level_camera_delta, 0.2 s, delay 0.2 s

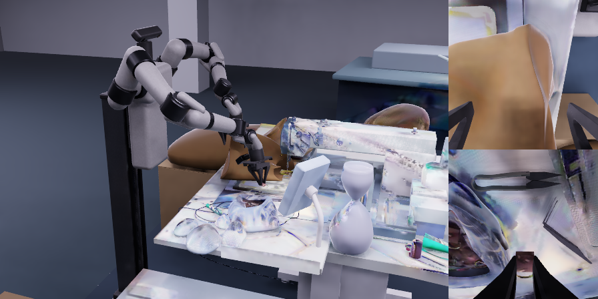R 145 756 1702, 19 96 -18, 76 -3 65, 15. L 46 681 1937, -3 100 0, -94 -2 33, 89. Camera 843, 0 34 94, 100 0 0

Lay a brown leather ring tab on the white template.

R515502524501486497495
